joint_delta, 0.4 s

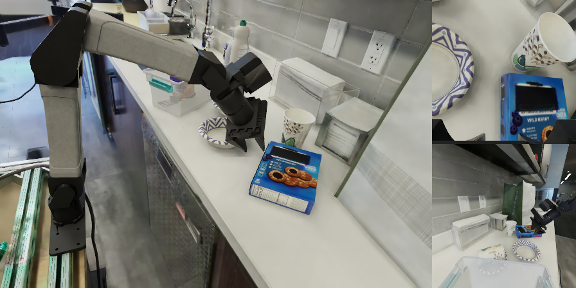R joints -7 98 79 -32 -17 -54, 442 -41 71, 64 20 -74, 66 -64 39, 45. Camera 111 -522 463, 35 75 -56, 92 -37 9

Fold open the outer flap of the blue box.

R444686779255398490499
